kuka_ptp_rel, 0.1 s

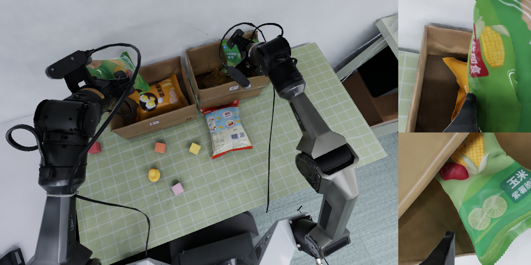R joints 11 132 -132 -15 59 -114, 598 -251 229, 61 -12 -78, 66 62 42, 99. L joints -18 115 -124 10 62 -32, 525 152 327, 66 -7 -74, 12 -97 20, 71. Camera 236 3 763, 25 -7 -97, -26 -97 0

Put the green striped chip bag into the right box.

R: PTP_REL {A1 0.08, A2 -3.84, A3 4.93, A4 -0.48, A5 -1.44, A6 0.52}
R: GRIP(100.2)
L: PTP_REL {A1 -1.42, A2 -0.04, A3 1.26, A4 0.86, A5 -2.53, A6 0.45}
L: GRIP(67.4)
